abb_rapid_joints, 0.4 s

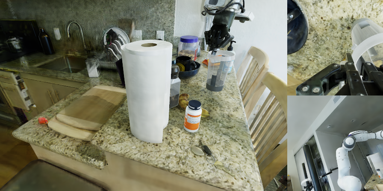R joints 10 11 -24 -97 18 104 -100, 608 -72 183, 3 21 -98, -98 17 1, 12. Camera 238 571 395, 69 -50 -52, -60 -80 -3
MoveAbsJ [10.4,11.0,-24.4,-96.5,18.1,104.2,-99.8], vmax, fine, tool0;
g_MoveTo 12.4;

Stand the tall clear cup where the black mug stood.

MoveAbsJ [10.1,11.9,-23.9,-98.8,18.8,107.3,-100.5], vmax, fine, tool0;
g_MoveTo 0.0;
